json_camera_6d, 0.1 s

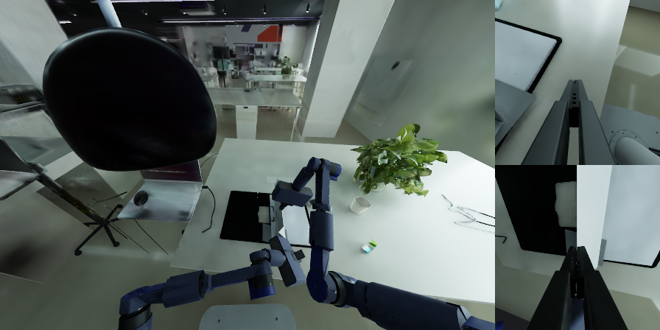R 166 207 674, -25 74 62, 96 25 9, 1. L 215 403 584, 65 46 61, 27 61 -75, 0. Base. Camera 754, 0 -78 -63
{"right": {"position": [0.166, 0.207, 0.674], "rotation": [0.090, -0.624, 0.777, 0.964, 0.249, 0.089], "gripper": 0.001}, "left": {"position": [0.215, 0.403, 0.584], "rotation": [0.714, -0.646, -0.270, 0.266, 0.607, -0.748], "gripper": 0.000}, "base": [0.000, 0.000, 0.000]}

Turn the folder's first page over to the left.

{"right": {"position": [0.126, 0.211, 0.681], "rotation": [0.089, -0.627, 0.774, 0.985, 0.173, 0.026], "gripper": 0.000}, "left": {"position": [0.215, 0.403, 0.584], "rotation": [0.713, -0.647, -0.270, 0.266, 0.607, -0.749], "gripper": 0.000}, "base": [0.000, 0.000, 0.001]}
